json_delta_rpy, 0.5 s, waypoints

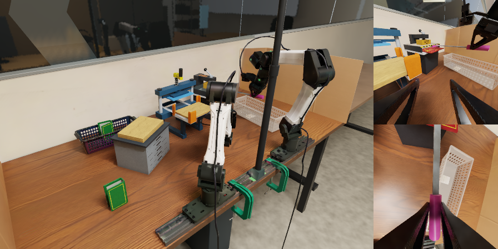R 289 -343 194, 39 -22 -89, 16 -94 30, 21. L 285 -110 149, 70 -72 -1, -72 -70 1, 58. Camera -414 679 646, 69 -55 -47, -62 -78 -1

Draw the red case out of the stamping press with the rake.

{"right": {"position": {"x": -78.4, "y": -15.7, "z": 4.0}, "rotation": {"roll": 2.1, "pitch": 2.6, "yaw": 1.5}, "grip": 0.00}}
